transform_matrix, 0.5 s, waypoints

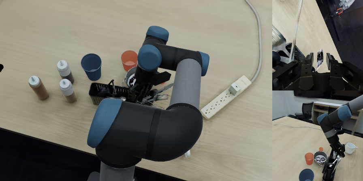R 410 250 148, -63 -1 -77, -73 34 59, 30. Camera -26 52 1360, 36 17 -92, 42 -91 0
matrix: -0.257 -0.730 -0.633 0.410 -0.941 0.337 -0.006 0.250 0.218 0.594 -0.774 0.148; gripper: 0.030

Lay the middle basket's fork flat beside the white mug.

matrix: -0.257 -0.730 -0.633 0.410 -0.942 0.337 -0.006 0.250 0.218 0.594 -0.774 0.148; gripper: 0.000
